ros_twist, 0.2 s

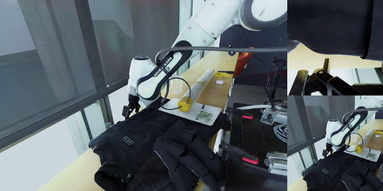R 804 85 17, 29 1 -96, -1 100 1, 89. Camera 341 578 444, 54 -73 -41, -82 -56 -9

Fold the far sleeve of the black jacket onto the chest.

twist: {linear: {x: -0.032, y: 0.002, z: 0.000}, angular: {x: 0.00, y: 0.00, z: 0.00}}
gripper: {position: 0.089}
